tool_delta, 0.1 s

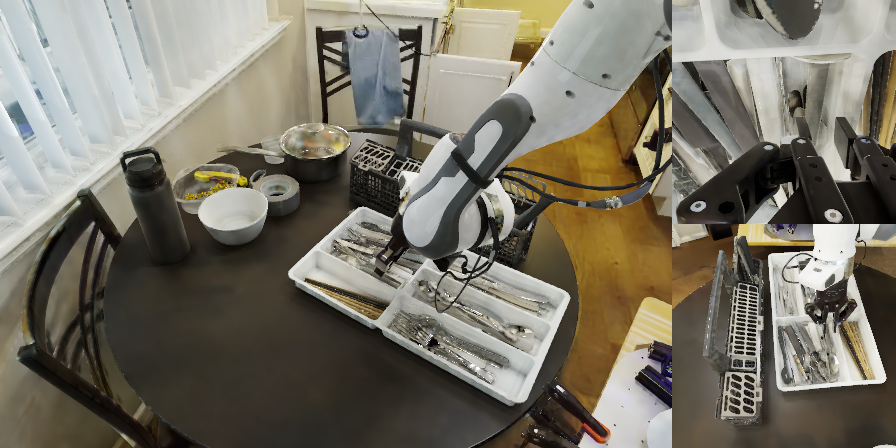R 91 683 671, -32 94 14, -60 -9 -79, 24. Camera 742, -1 64 76, 100 1 0

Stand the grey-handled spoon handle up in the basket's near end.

R505499518500500500499
